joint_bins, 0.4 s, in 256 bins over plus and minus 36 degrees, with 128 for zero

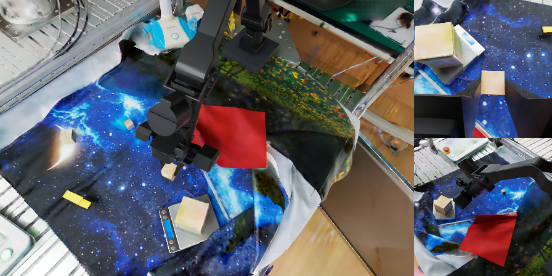R joints 11 122 84 -20 0 0, 506 99 80, 51 10 -85, 19 -98 0, 25. Camera 654 298 653, -40 -28 -87, -61 79 3

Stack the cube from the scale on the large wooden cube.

128 122 138 111 128 128 51
